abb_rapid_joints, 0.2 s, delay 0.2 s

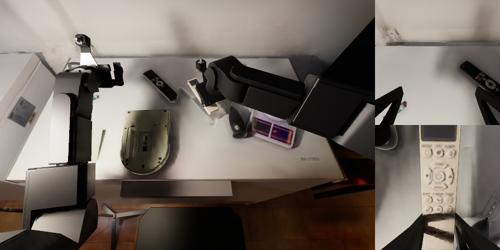R joints -52 21 75 -87 -57 -36 75, 582 -55 70, 18 10 -98, 45 -89 0, 38. L joints 17 -12 4 94 12 -4 -52, 656 288 145, 86 0 -50, 0 -100 -1, 99. Torso joints 20. Base. Camera 219 22 530, 51 -1 -86, -1 -100 0
T_ROB_R: MoveAbsJ [-52.3,20.8,75.4,-87.5,-57.0,-36.1,75.2], vmax, fine, tool0;
T_ROB_R: g_MoveTo 38.3;
T_ROB_L: MoveAbsJ [16.7,-11.6,4.5,93.8,11.7,-3.9,-51.5], vmax, fine, tool0;
T_ROB_L: g_MoveTo 99.2;
Set_torso [20.0];
Set_base [0.0,0.0,0.0];

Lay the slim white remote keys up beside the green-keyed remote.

T_ROB_R: MoveAbsJ [-56.6,14.6,70.5,-64.4,-60.5,-35.3,71.6], vmax, fine, tool0;
T_ROB_R: g_MoveTo 25.9;
T_ROB_L: g_MoveTo 99.0;
